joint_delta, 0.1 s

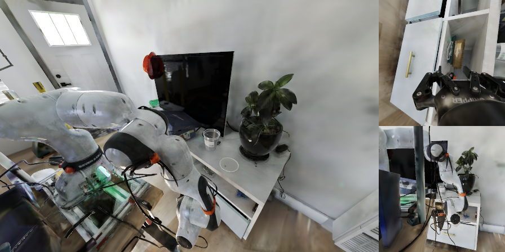R joints -74 87 -1 -85 96 112 -82, 313 -414 76, 91 12 -40, 40 3 92, 70. Camera -94 -587 842, 72 45 -54, 48 -87 -8

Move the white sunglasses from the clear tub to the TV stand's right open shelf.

R500474499463487485497501
